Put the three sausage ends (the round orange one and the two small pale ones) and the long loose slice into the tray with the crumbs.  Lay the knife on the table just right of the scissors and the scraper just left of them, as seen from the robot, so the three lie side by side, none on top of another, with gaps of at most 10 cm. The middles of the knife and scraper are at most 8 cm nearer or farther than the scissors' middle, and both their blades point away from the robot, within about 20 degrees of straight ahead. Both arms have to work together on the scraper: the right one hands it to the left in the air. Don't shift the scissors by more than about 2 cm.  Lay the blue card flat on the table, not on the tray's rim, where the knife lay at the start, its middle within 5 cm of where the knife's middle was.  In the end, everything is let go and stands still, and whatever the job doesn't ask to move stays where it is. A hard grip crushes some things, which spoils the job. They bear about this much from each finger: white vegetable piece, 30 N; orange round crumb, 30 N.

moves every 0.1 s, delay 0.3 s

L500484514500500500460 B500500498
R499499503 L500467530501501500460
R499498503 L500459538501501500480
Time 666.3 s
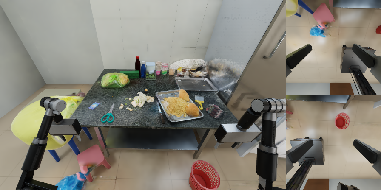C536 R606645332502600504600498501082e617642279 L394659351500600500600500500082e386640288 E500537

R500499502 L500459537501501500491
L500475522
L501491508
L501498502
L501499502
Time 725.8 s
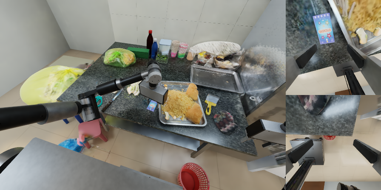C549 R632643297502600503597498474082e628639243 L517647354508599507580498439061e432611337 E516550

L499471460507516495500e507510490
L499484477504509497500e508509490
L502496491
hold
hold
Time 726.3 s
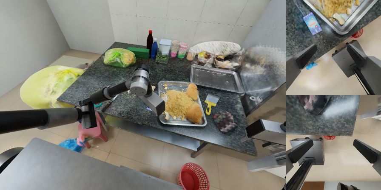C549 R632643297502600503597498474082e628639243 L516634336520597513561498421061e432617333 E516550

hold
R497491514505500499460
R494482528511500497460
R493477533513500497476
R493478533512500497488
R495487519507500498495
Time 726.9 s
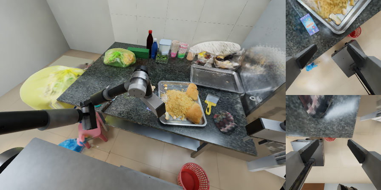C549 R631641301503600508597499474052e627639245 L517633334521597513560498420061e433617332 E516550

R498496504
hold
hold
hold
R501500503e499499502
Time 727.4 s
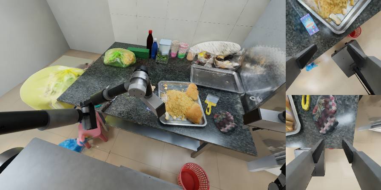C549 R629633312507597522597499474035e625636252 L517633334521597513560498420061e433617332 E516550

R503501512500503502500e496497507
R506501522500506504500e493494513
R509502531500508505500e489491519
R510505538499509506500e486488524
R509508543498510507500e483485528
R506510546497510507500e480481531
R502514547495509506500e479479532
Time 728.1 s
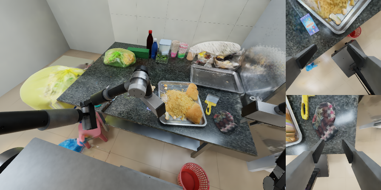C549 R632635322504598521594504465035e621634257 L517633334521597513560498420061e433617332 E516550

R496517546494507505500e478476531
R490520543493505505500e476475530
R483521539493503504500e476474528
R478520535493501502500e477474525
R474519530493499500500e477474522
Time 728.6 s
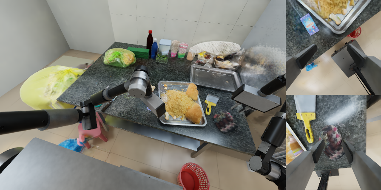C549 R635644348496599511585509448035e610622273 L517633334521597513560498420061e433617332 E516550

R472517525493497500500e479476519
R472514520494496499500e482478516
R475511516496496499500e485482512
R480508511497496499500e489487508
R488504506498498499500e494492505
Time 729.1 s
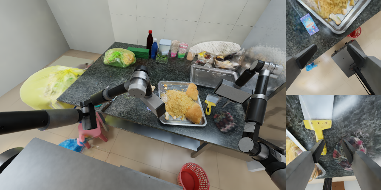C549 R624654362496600499586503448035e600611284 L517633334521597513560498420061e433617332 E516550

R495501502e497497502
hold
hold
hold
hold
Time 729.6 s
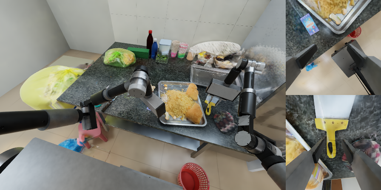C549 R617657366498600495588500452035e596607287 L517633334521597513560498420061e433617332 E516550

R499511501e501502499
R497530504500502500500e501505497
R496534504e500505497
R497518500e500502498
R499503499
R499508502
R500503500
